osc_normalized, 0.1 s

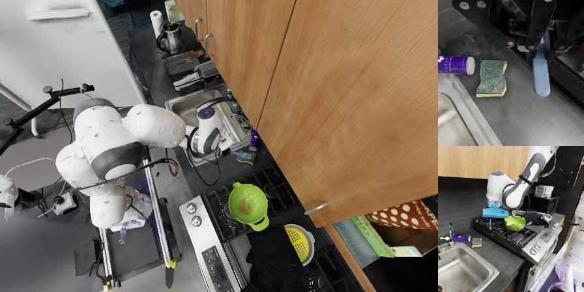R 514 89 346, 24 -12 -96, -59 -81 -4, 14. Camera 293 -342 1357, 17 42 -89, 93 -37 0

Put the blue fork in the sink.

[0.007, 0.065, -0.049, -0.009, -0.004, 0.053, 0.99]
